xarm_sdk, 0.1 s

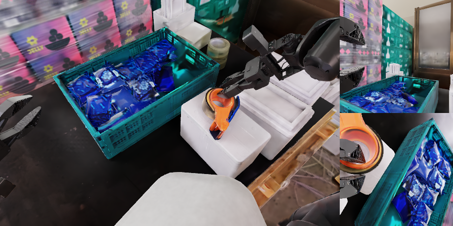R 402 -451 260, 53 36 -77, 57 -82 0, 22. L 620 57 361, 42 -91 0, 0 0 -100, 42. Camera 105 -3 804, 48 -37 -79, -61 -79 0
right.set_servo_cartesian([402.2, -451.0, 260.3, 179.8, -39.7, 34.6])
right.set_gripper_position(205)
left.set_servo_cartesian([620.3, 57.3, 360.8, -89.8, -0.1, -154.9])
left.set_gripper_position(386)

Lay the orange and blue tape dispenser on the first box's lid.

right.set_servo_cartesian([394.5, -454.7, 256.4, 179.9, -39.8, 34.7])
right.set_gripper_position(0)
left.set_servo_cartesian([620.2, 57.2, 360.8, -89.8, 0.0, -154.9])
left.set_gripper_position(389)
